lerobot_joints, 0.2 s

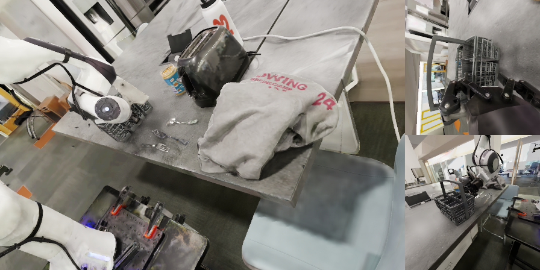R joints 2 14 13 -143 117 135 97, 485 257 85, 39 78 -49, 1 -53 -85, 88. Camera 133 -737 509, 39 70 -60, 48 -71 -52
{"j1.pos": 1.8, "j2.pos": 13.8, "j3.pos": 13.1, "j4.pos": -143.2, "j5.pos": 116.8, "j6.pos": 134.7, "j7.pos": 96.8, "grip.pos": 100}

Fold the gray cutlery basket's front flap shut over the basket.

{"j1.pos": 1.5, "j2.pos": 11.6, "j3.pos": 13.0, "j4.pos": -144.2, "j5.pos": 114.1, "j6.pos": 135.8, "j7.pos": 100.2, "grip.pos": 100}
